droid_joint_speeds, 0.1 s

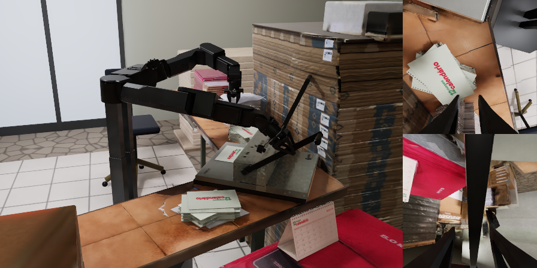R joints -88 9 112 -15 70 4 -33, 801 -239 232, 76 -1 -65, -1 100 -3, 44. L joints 109 -56 -116 94 91 -40 -76, 413 303 228, 0 0 -100, -97 -25 0, 24. Camera 942 -1669 807, -32 88 -34, 94 34 0

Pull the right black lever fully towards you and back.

[0.00, -0.01, -0.01, -0.04, 0.01, 0.08, 0.01, 0.58, 0.00, 0.00, 0.00, 0.00, 0.00, 0.00, 0.00, 0.75]
